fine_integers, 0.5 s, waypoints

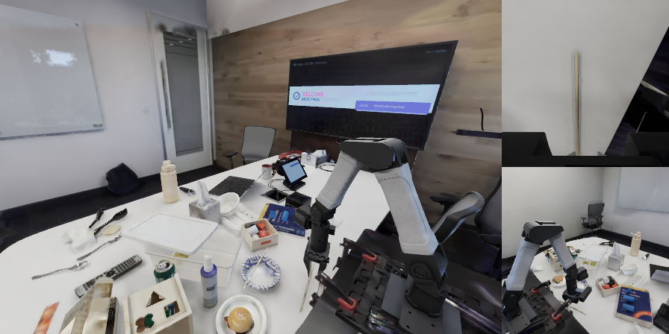R 267 -22 62, -1 -8 -100, -97 -26 3, 25. Camera 87 534 648, 62 -71 -34, -75 -66 3
26745,-2204,6219,24390,-18719,676,2460

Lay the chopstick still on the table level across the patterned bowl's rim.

29106,-2603,2779,24428,-18749,665,2954
